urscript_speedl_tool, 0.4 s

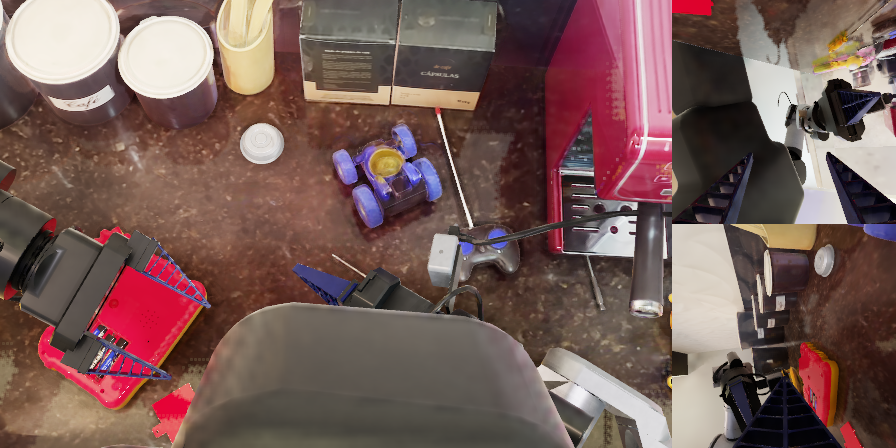R -34 800 242, -76 23 61, 18 97 -14, 0. L -147 765 164, 87 30 -40, 47 -19 86, 74. Camera 931, 0 94 34, 100 0 0

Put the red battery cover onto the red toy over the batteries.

speedl(in_tool([0.000, 0.000, 0.000, 0.00, 0.00, 0.00]), a=5) # right
rq_move(255) # right
speedl(in_tool([0.031, -0.070, 0.080, 0.48, 0.35, -0.59]), a=5) # left
rq_move(71) # left
